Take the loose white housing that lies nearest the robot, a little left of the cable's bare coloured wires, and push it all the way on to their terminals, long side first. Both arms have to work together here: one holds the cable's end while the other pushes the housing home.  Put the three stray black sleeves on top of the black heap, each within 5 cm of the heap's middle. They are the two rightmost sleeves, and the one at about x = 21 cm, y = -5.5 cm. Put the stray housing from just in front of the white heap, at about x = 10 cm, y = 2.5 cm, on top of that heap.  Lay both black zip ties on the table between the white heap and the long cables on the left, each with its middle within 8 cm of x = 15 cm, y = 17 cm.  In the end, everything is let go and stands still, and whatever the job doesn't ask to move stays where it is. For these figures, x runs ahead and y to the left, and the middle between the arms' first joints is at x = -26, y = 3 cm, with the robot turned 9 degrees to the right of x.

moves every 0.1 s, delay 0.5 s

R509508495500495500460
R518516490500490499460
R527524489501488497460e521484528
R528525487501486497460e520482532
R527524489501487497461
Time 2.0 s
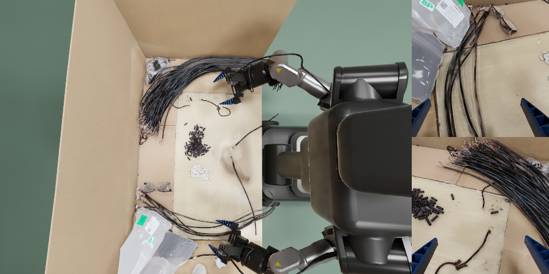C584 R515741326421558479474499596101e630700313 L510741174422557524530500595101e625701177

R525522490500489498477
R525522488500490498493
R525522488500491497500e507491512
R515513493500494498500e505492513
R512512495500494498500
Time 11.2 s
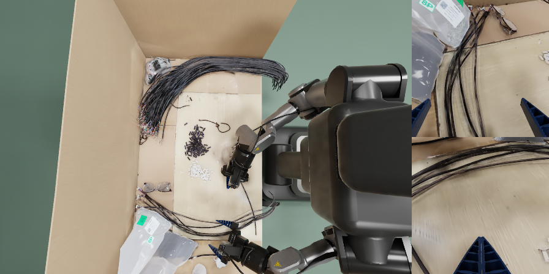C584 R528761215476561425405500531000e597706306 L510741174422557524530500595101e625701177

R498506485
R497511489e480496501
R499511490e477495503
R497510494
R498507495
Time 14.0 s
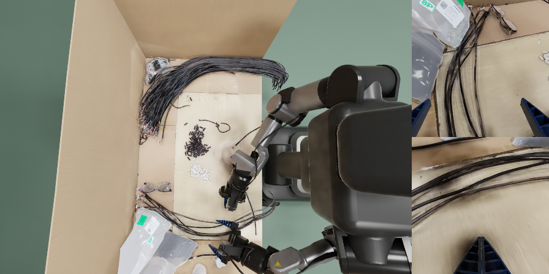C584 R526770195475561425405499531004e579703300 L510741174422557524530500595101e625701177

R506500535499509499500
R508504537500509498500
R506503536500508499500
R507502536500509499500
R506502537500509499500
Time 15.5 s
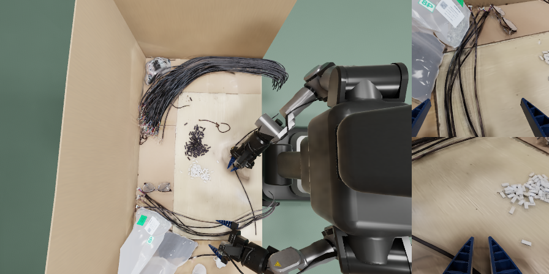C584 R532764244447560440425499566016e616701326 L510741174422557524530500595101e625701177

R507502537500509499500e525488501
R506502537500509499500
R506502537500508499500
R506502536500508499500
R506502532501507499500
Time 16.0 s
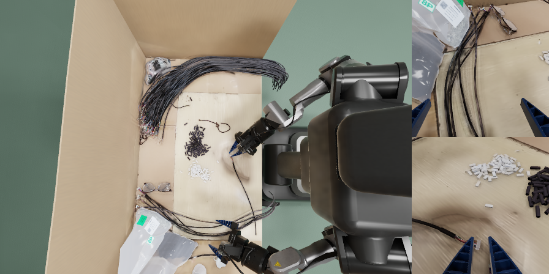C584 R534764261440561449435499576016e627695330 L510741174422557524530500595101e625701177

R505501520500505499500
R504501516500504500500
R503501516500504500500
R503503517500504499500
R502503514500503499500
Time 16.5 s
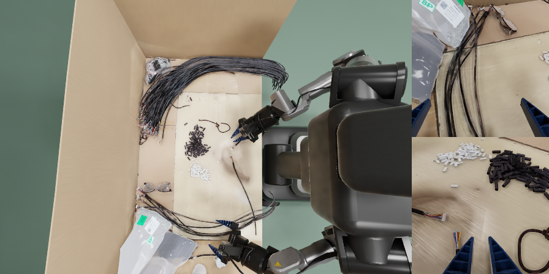C584 R536764278434561457446499584016e635690333 L510741174422557524530500595101e625701177

R502502511500503499500
R502502507
R501503505
R498503503500502499500
R497503503
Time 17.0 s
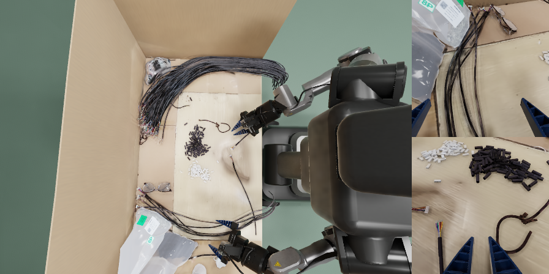C584 R536764285431561461450500587016e637688334 L510741174422557524530500595101e625701177

R495503502500502500500
R495503503
R496502502499502500500
R497500502
hold
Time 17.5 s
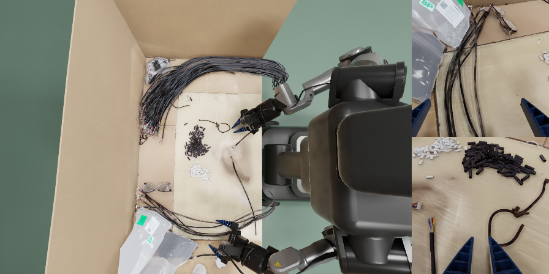C584 R536766287431562463453500588016e637688334 L510741174422557524530500595101e625701177

hold
hold
hold
R494503499
R490506498
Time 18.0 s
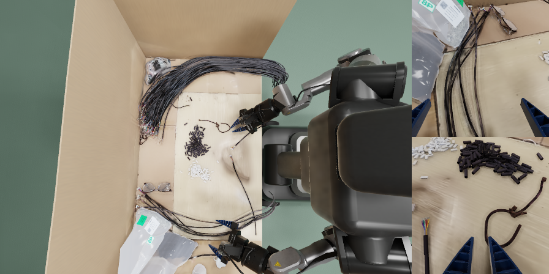C584 R535766288430562464454500589016e636689333 L510741174422557524530500595101e625701177

R490507498
R493506498
R496505498
R498504498
R499505498
R499505498
R498505498
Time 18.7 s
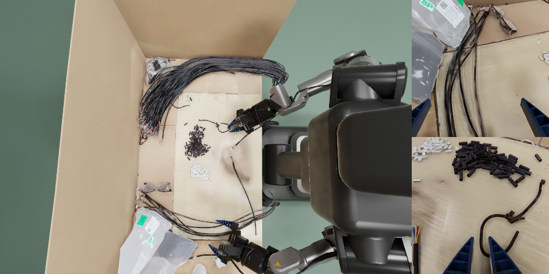C584 R531769288430562464455500589016e634691333 L510741174422557524530500595101e625701177

R498505499
R499504499
R500503499
R501501499
hold
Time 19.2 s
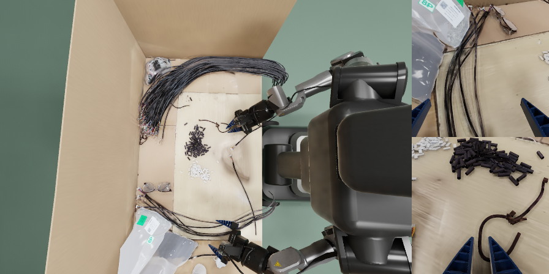C584 R530771288430562464455500589016e632692332 L510741174422557524530500595101e625701177

hold
hold
hold
R501500499501500500484
R501500499501500500484
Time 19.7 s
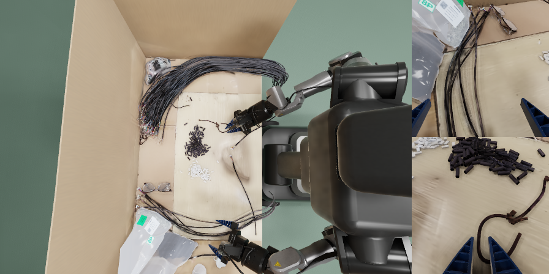C584 R529772288430562464455500589016e631693332 L510741174422557524530500595101e625701177

R501501500500500500495
R501502502
R501501502
R501501500
hold
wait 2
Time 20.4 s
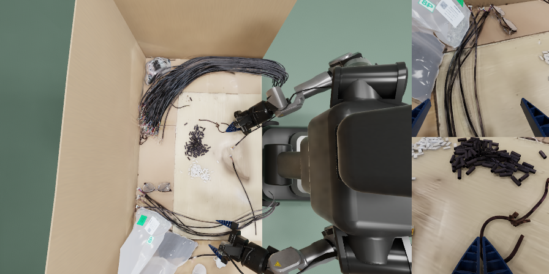C584 R529772287430561464455500589003e632693332 L510741174422557524530500595101e625701177

hold
R500488499
R500476497
R497470482499496501499
R497472465499492501499
R496482459499491501499
R493490459499491501499
R494496463500492501499
R493496463499492501499
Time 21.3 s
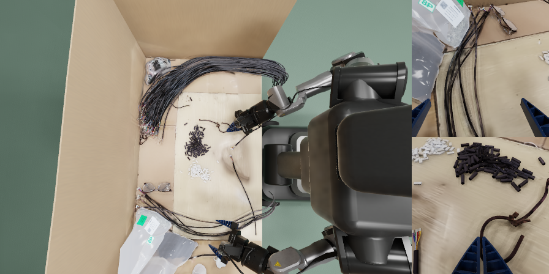C584 R530765285431562463452500588002e632692331 L510741174422557524530500595101e625701177

R494497462499492501499
R494496463499492501499e486512485
R495496463499492501499
R494496462499492501499
R494497463499492501499
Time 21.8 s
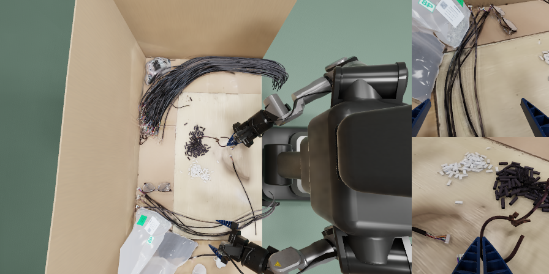C584 R529762266438563452439500579002e628696327 L510741174422557524530500595101e625701177

R494496463499492501499
R495496462499492501499
R495496463499492501499
R495496463500492501499
R494496462500491501499
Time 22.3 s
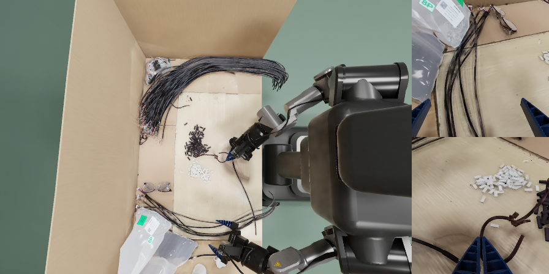C584 R528761248446562444428500570002e620701321 L510741174422557524530500595101e625701177

R494495462499492501499
R494496463499492501499
R496496461499491501499e466502490
R495496463499492501499e464500492
R494498464499491502499
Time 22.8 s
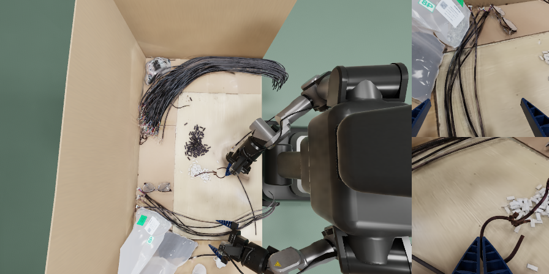C584 R527761230455563437419500558002e609705315 L510741174422557524530500595101e625701177

R495501464499491501499
R495501468500493501499
R495498479499496501499
R496503486499497501499e479495498
R497509490e479495500
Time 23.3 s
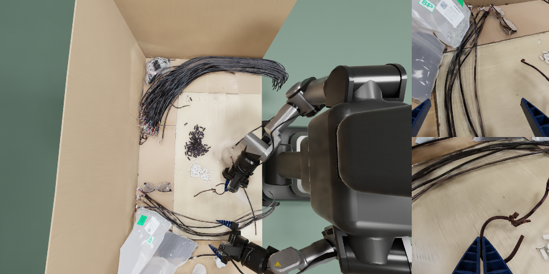C584 R526762212464562430411501546002e595706309 L510741174422557524530500595101e625701177

R497511492
R497508493500498501499
R498503493
R497502495
R498502497
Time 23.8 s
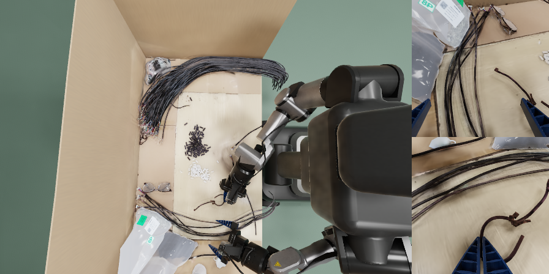C584 R525765202470562428408501539002e585705304 L510741174422557524530500595101e625701177

R498502498e490497503
R498502497e488496503
R497503499
R497503500
R497501499
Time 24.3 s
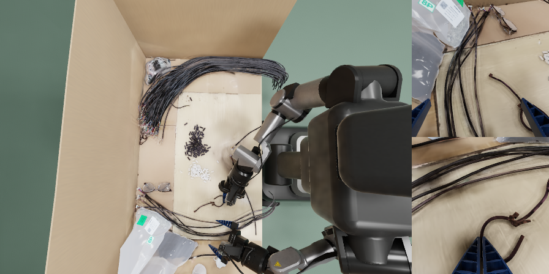C584 R525770201471562428407500537002e581703303 L510741174422557524530500595101e625701177

R498500499
hold
hold
hold
hold
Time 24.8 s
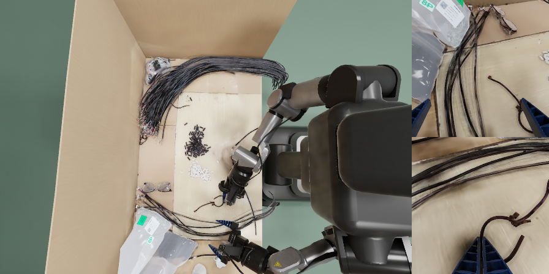C584 R525771201471562427407500537002e578703303 L510741174422557524530500595101e625701177

R499499499500500500516
R499499500500500500516
R499499500500500500511
hold
hold
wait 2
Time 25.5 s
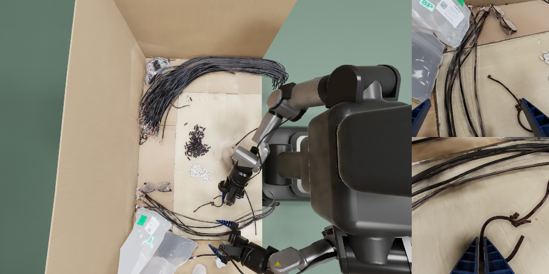C584 R524772201471562427407500537016e578703303 L510741174422557524530500595101e625701177

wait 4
R499488502
R499475504
R493476516500503500500
R490485528501506499500
R489491533501506498500
R489495532501505498500e501497524
R488500535502506498500
R487502536502506499500
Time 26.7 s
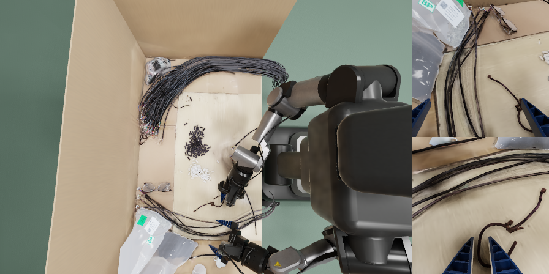C584 R523763202470562427407499538017e578702307 L510741174422557524530500595101e625701177

R487501535501506499500
R488503536502506498500
R488502535502506498500
R488502535501506498500
R488502536501506498500
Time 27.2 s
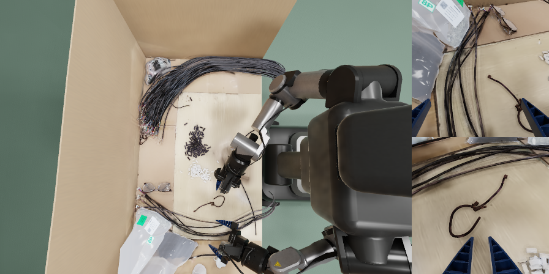C584 R516760219464564432412500547017e580701318 L510741174422557524530500595101e625701177

R487502536502506499500
R487502536502505499500
R488502536502505498500
R487502536502506499500e505495513
R486501535501506499500e506496511
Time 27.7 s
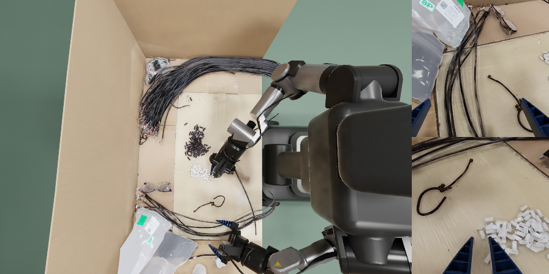C584 R510761236460567438417501555017e581699327 L510741174422557524530500595101e625701177

R488503536502506498500
R487503538502506498500
R488503536502506498500
R487502537502506499500
R487501536502506499500
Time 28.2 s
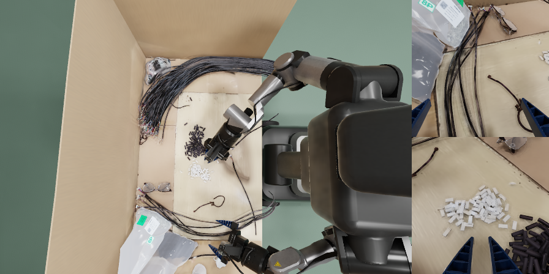C584 R502760255455570444423501563017e581695336 L510741174422557524530500595101e625701177

R486502537502506499500
R486502536502506499500
R485500536502505499500
R484499536502505499500
R484500536502505500500e499496504
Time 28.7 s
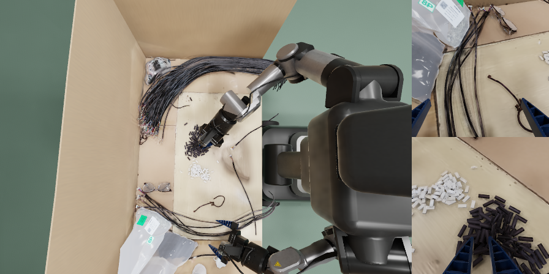C584 R496761271452572450429501570017e581691341 L510741174422557524530500595101e625701177

R486500531502505500500e500498502
R493502521501504499500
R495505516501503498500
R491505516501503499500
R490504515501503500500
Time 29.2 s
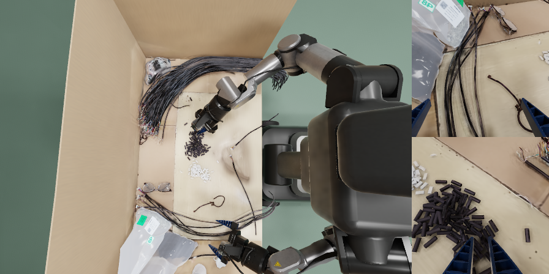C584 R489761288450575457435500576017e580687346 L510741174422557524530500595101e625701177

R492503512501503500500
R494502508
R494503503
R495504500
R496505498
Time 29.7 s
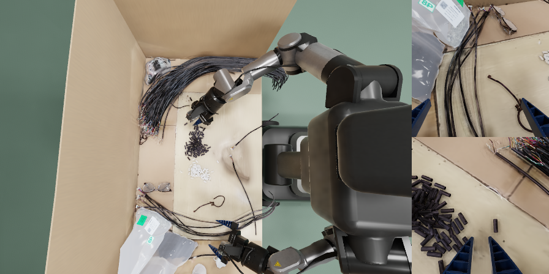C584 R486763297449576461440500580017e579686346 L510741174422557524530500595101e625701177

R497505498
R497505498
R497505498
R497504498
R498502498
